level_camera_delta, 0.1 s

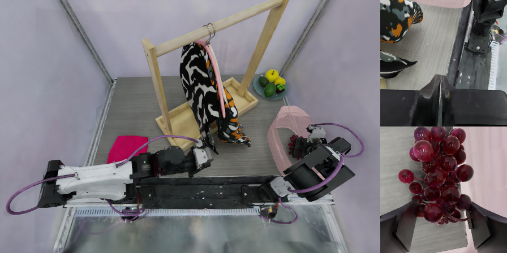R 539 811 310, 15 77 62, 99 -8 -14, 69. L 56 632 196, 90 36 22, 24 0 -97, 0. Camera 852, -2 87 50, 100 2 0

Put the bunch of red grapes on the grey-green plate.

R496449496500500500459 L500500500500500500500
